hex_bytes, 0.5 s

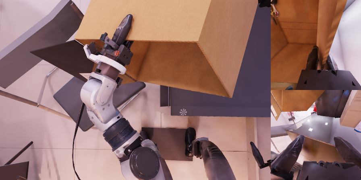R 429 746 -117, -33 25 91, 94 1 34, 79. L -23 423 185, 43 1 90, -53 -81 26, 4. Camera 846, -3 100 9, 100 3 0

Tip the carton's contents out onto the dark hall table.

80080080080080080000075297479A7FA882BE9FFF
